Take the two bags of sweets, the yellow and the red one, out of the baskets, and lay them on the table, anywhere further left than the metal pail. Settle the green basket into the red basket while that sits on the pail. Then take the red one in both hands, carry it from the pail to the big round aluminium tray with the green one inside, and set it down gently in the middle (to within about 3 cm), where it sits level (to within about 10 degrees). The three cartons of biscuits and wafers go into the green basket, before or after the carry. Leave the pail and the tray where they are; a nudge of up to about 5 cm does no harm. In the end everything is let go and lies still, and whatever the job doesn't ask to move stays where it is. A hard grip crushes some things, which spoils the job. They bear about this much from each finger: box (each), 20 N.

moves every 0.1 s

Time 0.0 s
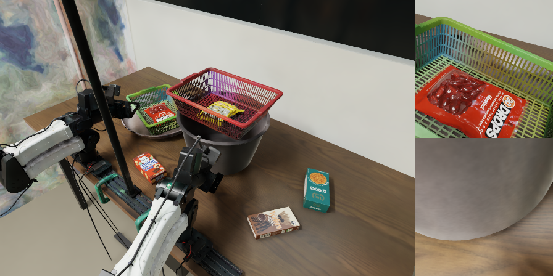C540 R500663402535549580584520450090 L421650484558518579581477446090

L509489495498501502500
L518477491495502504500
L527458486493502506491
L529442487493499505491
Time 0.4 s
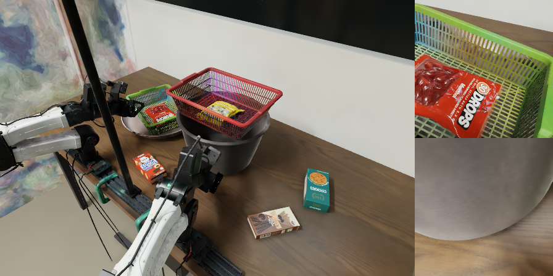C540 R500663402535549580584520450090 L429645478564530571577479440084

L530436489493498505495
L529436491492496504500
L532436490492497503493
L536436487492498502493
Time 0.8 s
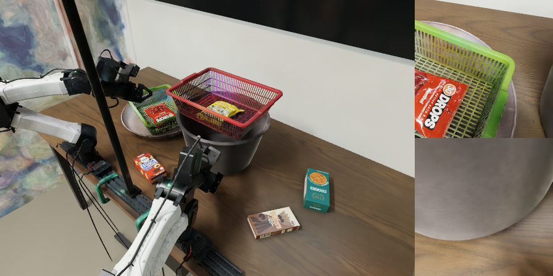C540 R500663402535549580584520450090 L441628472562546564577483438077

L541439484491499502500
L545443481491500502500
L544455482492501500494
L540465482493501500494
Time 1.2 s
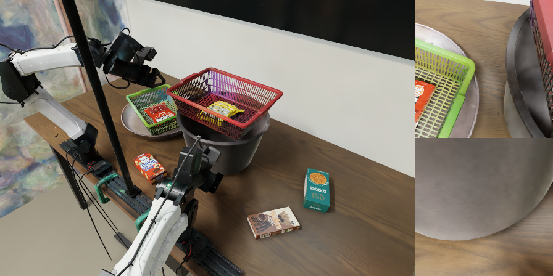C540 R500663402535549580584520450090 L456614465559558556575484436072

L536474482493501501500
L527478487495500498500
L528481487495501499500
L531484483495503501500
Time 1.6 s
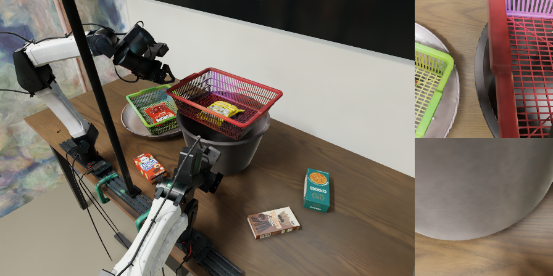C540 R500663402535549580584520450090 L465609461557564551575485436070

L540483478494505502500
L530488482495504501500
L531488482494504500500
L532486479493504501500
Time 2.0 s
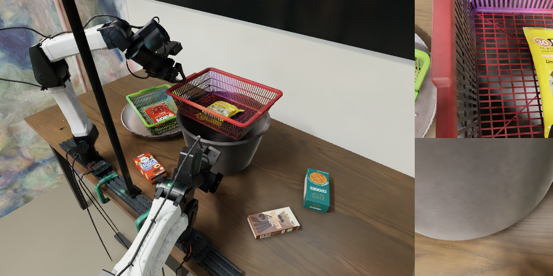C540 R500663402535549580584520450090 L475607456555570546573486433070

L538486476493505502500
L532491480494505501500
L528492483494504500500
L523491484495504500500
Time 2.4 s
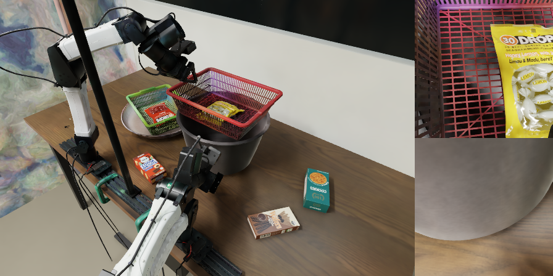C540 R500663402535549580584520450090 L484605451554574540571486431070

L523490484495504499500
L520494485496503500500
L517495487496503500500
L515495488497502499500
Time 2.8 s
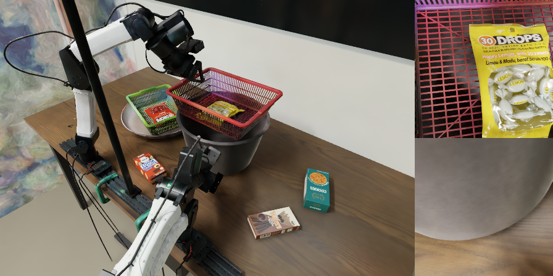C540 R500663402535549580584520450090 L490604448553577536569485429070

L513496490497502499500
L512496490497502499500
L512497491497502500500
L512497490497502500500
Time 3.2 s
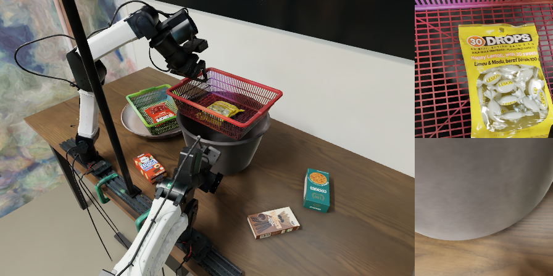C540 R500663402535549580584520450090 L492603446553578533568485428070

L510498491
L507498492
L505498494
L504498495
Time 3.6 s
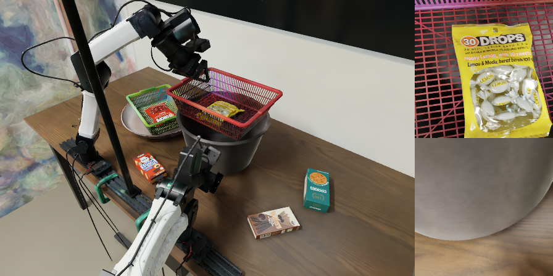C540 R500663402535549580584520450090 L493602446553578532567484428070

L504500495
L504500495
L503500496
L502500497
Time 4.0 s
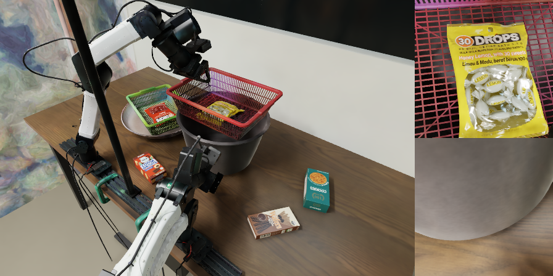C540 R500663402535549580584520450090 L494602445554578531567483428070

hold
hold
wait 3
L507512500500500502500
L513524500500500505500
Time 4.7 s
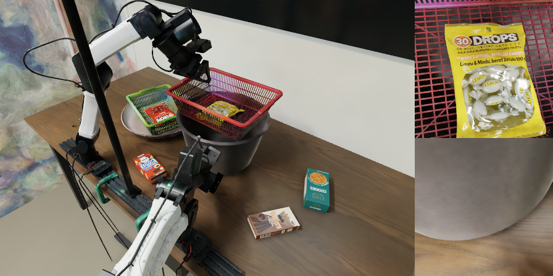C540 R500663402535549580584520450090 L495603444554578531567482428070

L519536500499500508500
L522546500499500510500
L522545500499500510500
L520543501499500509500
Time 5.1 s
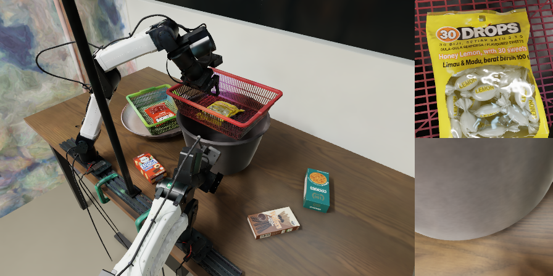C540 R500663402535549580584520450090 L502616443547583530568488427070

L518539502499500508500
L517533503498500506500
L511521504499499504500
L510516504499499502500
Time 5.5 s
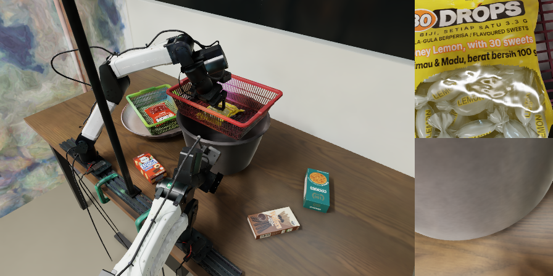C540 R500663402535549580584520450090 L507627442540587529568493427070

L507512505
L506513505500499501500
L502515506
L501515506500499503500
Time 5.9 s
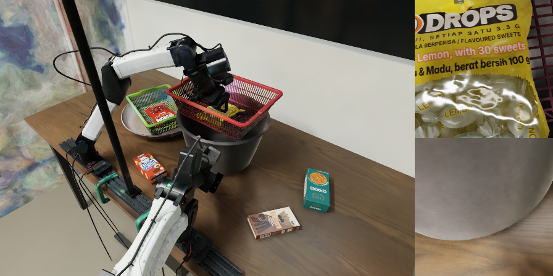C540 R500663402535549580584520450090 L509629442541587528568492427070

L501517506500499503500
L501518506500499503500
L501517507500499503500
L501515507
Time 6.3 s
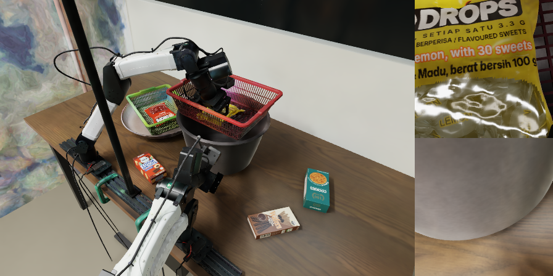C540 R500663402535549580584520450090 L510632442540587528568493427070

L501514506
L499512506
L499510505
L498509505
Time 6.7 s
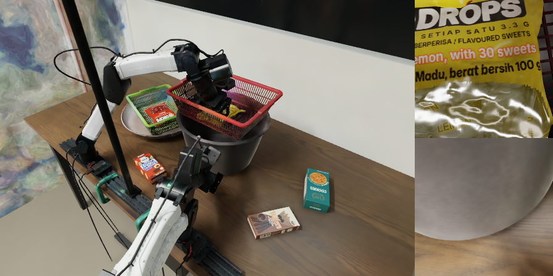C540 R500663402535549580584520450090 L511633442540587529568493427070

L498509505
L498509505
L498509506
L498508505
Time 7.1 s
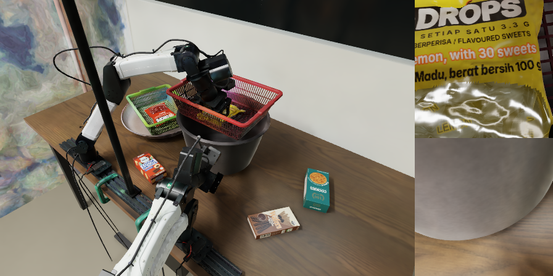C540 R500663402535549580584520450090 L511633442540587529568493427070

L498508505
L496505508
L494503510
L494505510
L495508509
L495508509500499503500
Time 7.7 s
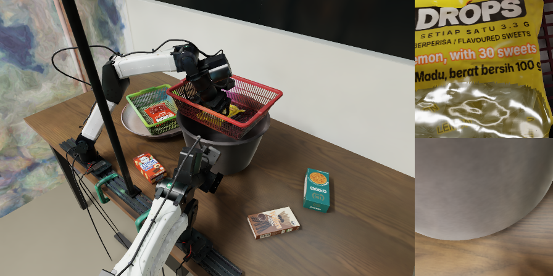C540 R500663402535549580584520450090 L511633443540587528568492427070

L495508509500499503500
L495508509500499503500
L495508509500499504500
L495508509500499504500
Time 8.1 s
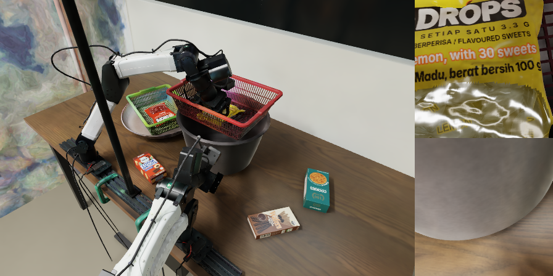C540 R500663402535549580584520450090 L511633443541587528568492427070

L495507509500499503500
L496507509500499503500
L495508509500499504500
L498497505500499503500
L500487500
L502488505504501502500
L504491511508503499500
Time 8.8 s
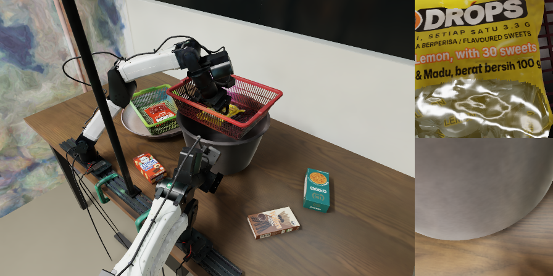C540 R500663402535549580584520450090 L510631443537588528568494427070

L500498513507503500500
L498502511507502501500
L495499508505502500500
L495501508504501500500
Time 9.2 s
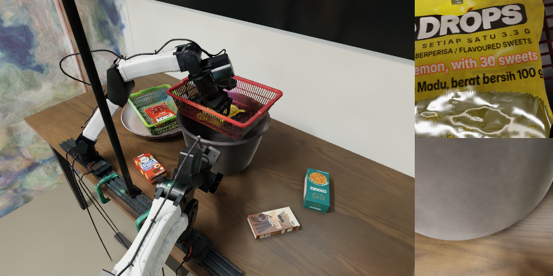C540 R500663402535549580584520450090 L511633443539587530567496426070

L494502508504500501500
L494505507504500502500
L495507507504500502500
L494508508504500503500
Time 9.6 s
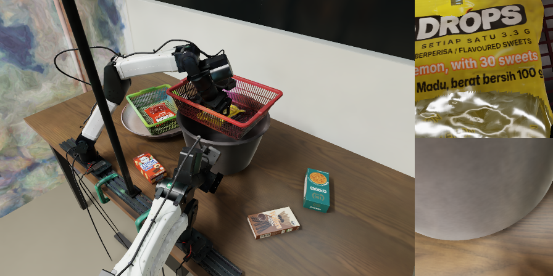C540 R500663402535549580584520450090 L511633443540587530566495425070

L494508508504500503500
L495507508504500503500
L494507508504500504500
L495507508504500504500
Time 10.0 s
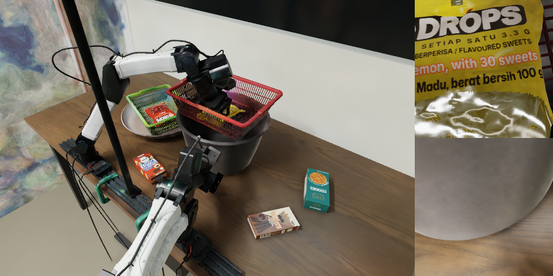C540 R500663402535549580584520450090 L511633444541586530566494425070

L495507507504500504500
L495507507504500504500
L495507508504500504500
L495507508504500504500
L495507508504500504492
L495507508504500504492
L495507507503500504484
L495508505502501504484
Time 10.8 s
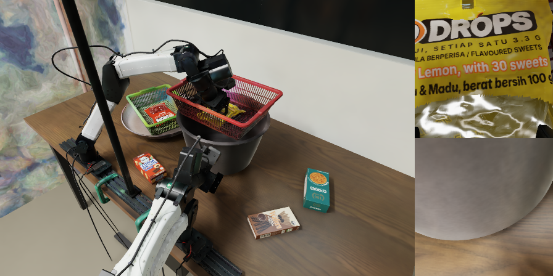C540 R500663402535549580584520450090 L511633445541586532567496426055

L496508503502501504484
L496508502501501504484
L496508502500501504484
L497508502500501504484
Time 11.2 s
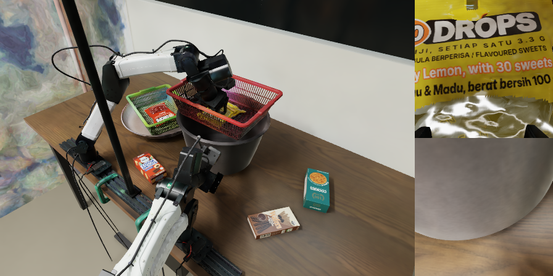C540 R500663402535549580584520450090 L511633445540585533567497426046

L497508501500501503492
L498507501500501503492
L497507501500501503492
L498507501500501503490
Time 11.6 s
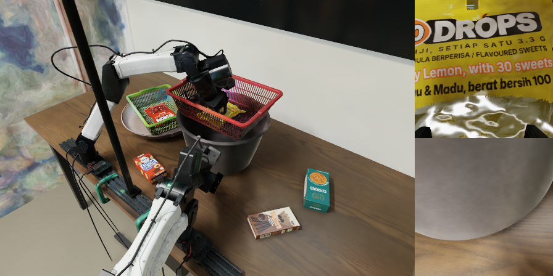C540 R500663402535549580584520450090 L511633445540585533567497426046

L498507501500501503490
L498507501500501503490
L498507501500501503490
L498507501500501503490
L498507501500501503490
L498507501500501503490
L493492499501501502490
L488478497502501501490
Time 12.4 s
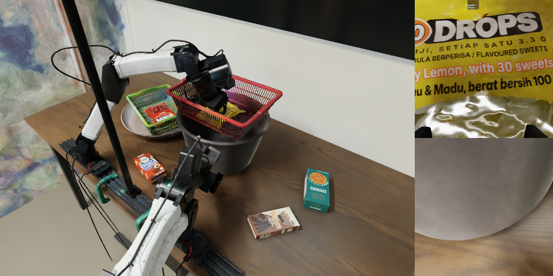C540 R500663402535549580584520450090 L509633445538586533567498426046

L475459493504501498490
L472442491506500492490
L462428489508499488490
L470431490506499485490
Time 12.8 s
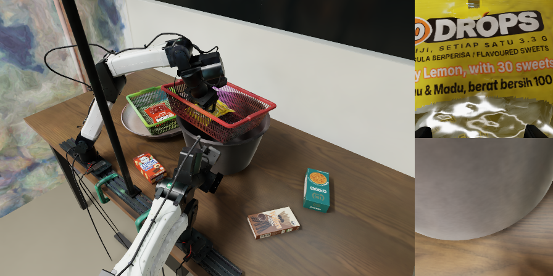C540 R500663402535549580584520450090 L499626442534587536565506424046

L466426495507497482490
L456432502508495484490
L447432503509494485490
L459442504507495485490
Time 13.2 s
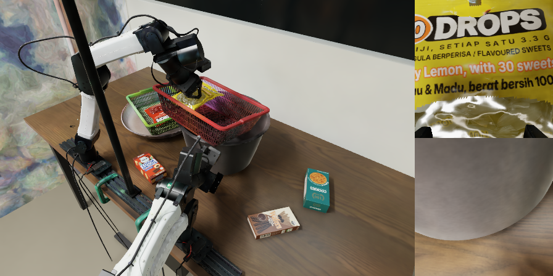C540 R500663402535549580584520450090 L487611440541582541565506424046

L465448511506494485490
L467457518505493487490
L464460520505492488490
L470463518504493488490
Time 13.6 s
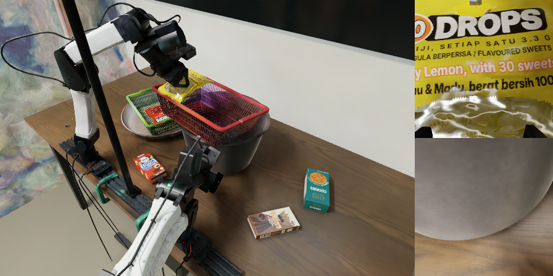C540 R500663402535549580584520450090 L478603443544578545567505426046

L471465526503492488490
L470470534502491490490
L469472541502491490490
L476474530502494491490
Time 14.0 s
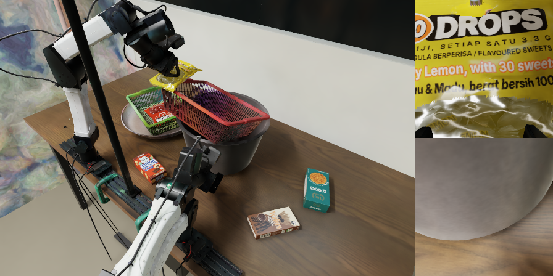C540 R500663402535549580584520450090 L470599453543576549573503432045

L479478530501495492490
L481483533500495493490
L480486540500495493490
L483484528500497493490
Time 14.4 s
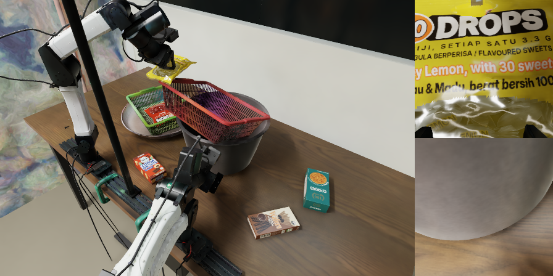C540 R500663402535549580584520450090 L465599465540576552578501438045

L483485527500498494490
L485487531499497494490
L484490538499496494490
L487488527500498494490
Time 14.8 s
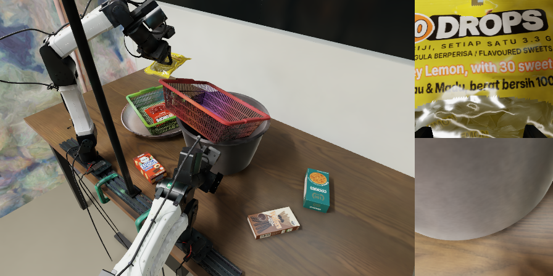C540 R500663402535549580584520450090 L461601477536577552582500443045

L488488524500499494490
L488488528500498493490
L487490535500497493490
L490489525501498494490
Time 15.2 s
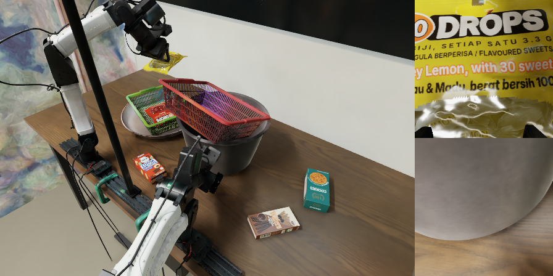C540 R500663402535549580584520450090 L457603488534579551585497447045

L492490524501499495490
L493493529500498495490
L491497537500496496490
L495497528500498497490
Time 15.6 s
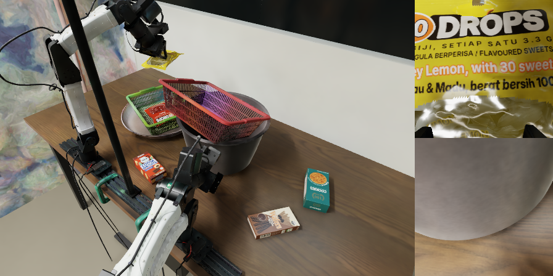C540 R500663402535549580584520450090 L454606498532580551588496452045

L496497527501498496490
L495495531502497495490
L492497538501496496490
L494497529501497497490
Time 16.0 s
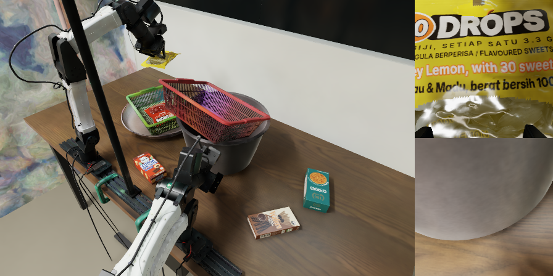C540 R500663402535549580584520450090 L450610509528582550590496457045

L495495529502498496490
L494489532504497494490
L490490538504496495490
L493489530504497496490
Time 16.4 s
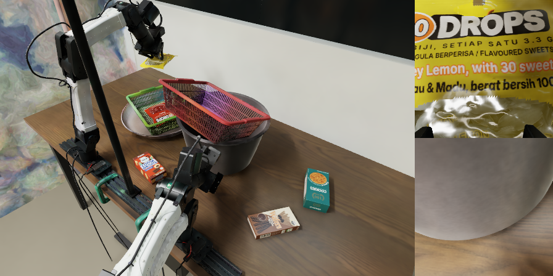C540 R500663402535549580584520450090 L446616519524584548592496462045

L494487530505497495490
L493485533506497494490
L489486540506495494490
L492486531506496495490
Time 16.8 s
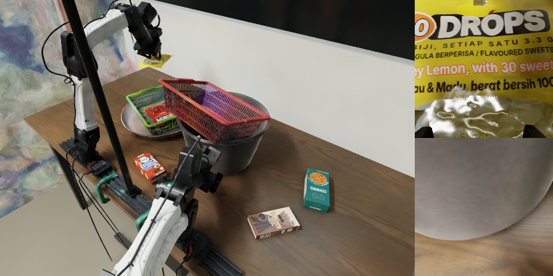C540 R500663402535549580584520450090 L442620530521585548594495467045

L493487531506497496490
L492487533507496496490
L488489540507495495490
L490488532506496496490
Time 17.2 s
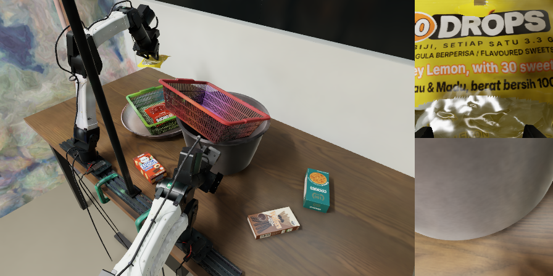C540 R500663402535549580584520450090 L437624539518586549596496472045

L490489531506496496490
L490488533508496496490
L487491539508495496490
L489489531507496497490
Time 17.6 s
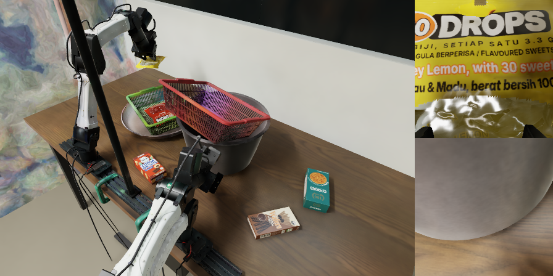C540 R500663402535549580584520450090 L432630548515586549597496478045

L490491531507495497490
L490491533508495496490
L486494538509494496490
L487492530507494497490
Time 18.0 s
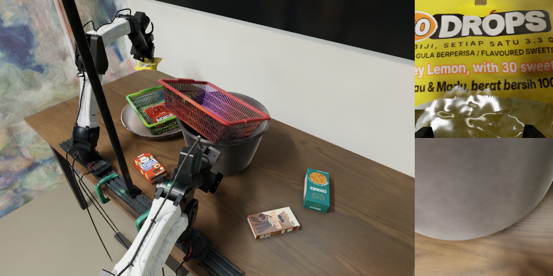C540 R500663402535549580584520450090 L427636557512586550599496483045

L489495529507494498490
L490497531508494498490
L487501535509493498490
L487497528507493498490
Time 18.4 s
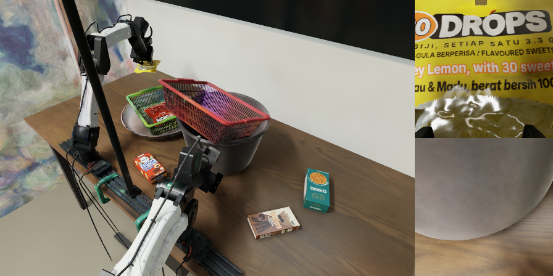C540 R500663402535549580584520450090 L424643565510585552599496487045

L487503525506492499490
L488507527507491499490
L487513529508489500490
L486512521505490500490
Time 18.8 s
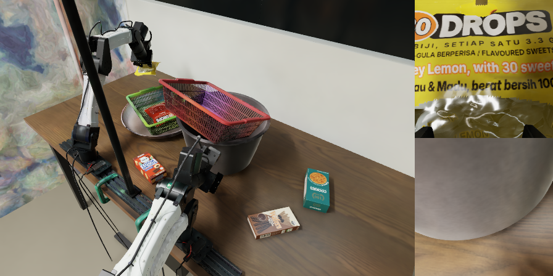C540 R500663402535549580584520450090 L421650572507583555600496492044

L486518518503489500490
L488519519504488500490
L488524521504487500490
L489518516504489500490
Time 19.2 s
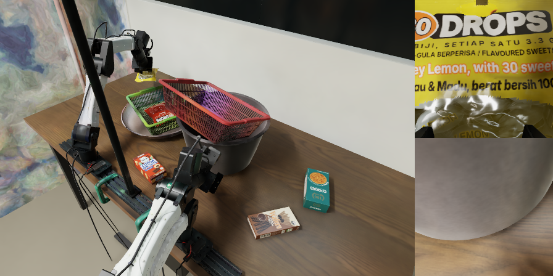C540 R500663402535549580584520450090 L419661576502584554600498499044

L489520514503489500490
L490520514502488500490
L491524516502487500490
L492518515502488500490
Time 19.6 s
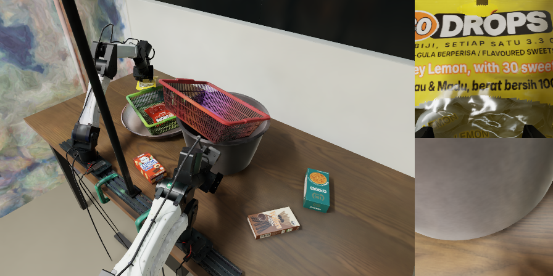C540 R500663402535549580584520450090 L417674577497586550600500507044

L494511515503488499490
L496502515504489499490
L497497517504490498490
L498494517504491498490
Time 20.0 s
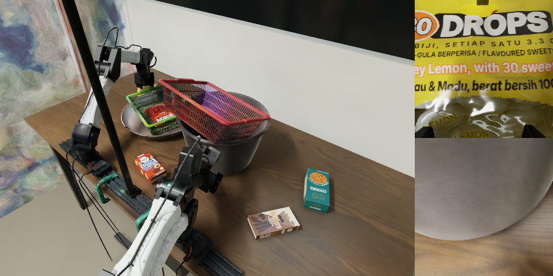C540 R500663402535549580584520450090 L416684576493589545599501513044

L499489517505492498490
L499487516507493499490
L499488515507495499490
L498491514507495499490
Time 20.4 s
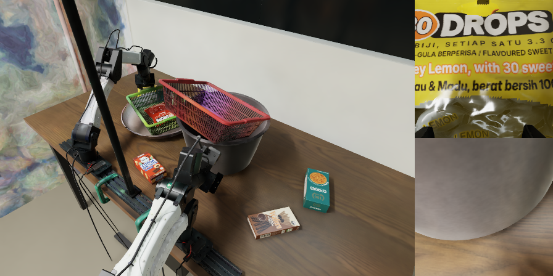C540 R500663402535549580584520450090 L416685577493589544599500516044

L498494513506496499490
L498496511506496500490
L497498509505496500490
L497498508504496500490
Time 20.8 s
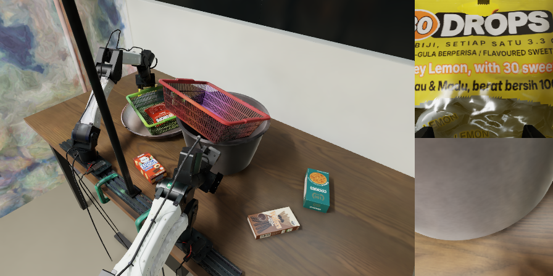C540 R500663402535549580584520450090 L417686579493588547599499516044

L497498506503496500490
L497498506503496500490
L497497506503496500490
L497497506503496500490
L497497506503496500490
